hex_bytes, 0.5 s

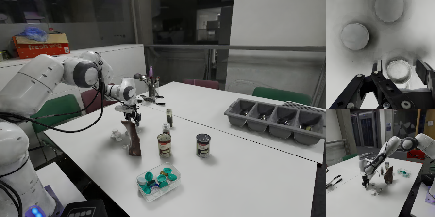R -246 616 1084, 0 100 -3, -89 1 46, 56. Camera 636, -2 42 91, 100 6 0

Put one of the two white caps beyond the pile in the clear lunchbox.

7FF7FE8047FC7F67F55DD
